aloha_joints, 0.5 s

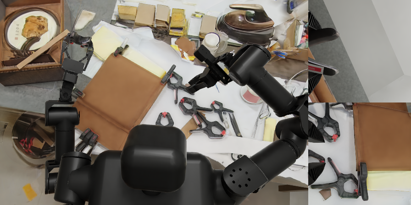R joints -78 -56 61 -111 -67 79 41, 423 -150 177, -2 54 -84, 86 -42 -29, 36. L joints 1 21 12 -118 3 -1 -14, 549 302 331, 91 -23 35, -7 -91 -41, 66. Camera -37 5 1167, 36 0 -93, 4 -100 1
[0.012, 0.361, 0.207, -2.062, 0.045, -0.021, -0.242, 0.70, -1.358, -0.982, 1.068, -1.940, -1.169, 1.383, 0.708, 0.38]

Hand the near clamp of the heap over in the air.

[-0.113, 0.342, 0.251, -2.163, 0.191, 0.468, -0.095, 0.60, -1.452, -1.141, 1.338, -2.153, -0.781, 1.180, 0.861, 0.38]
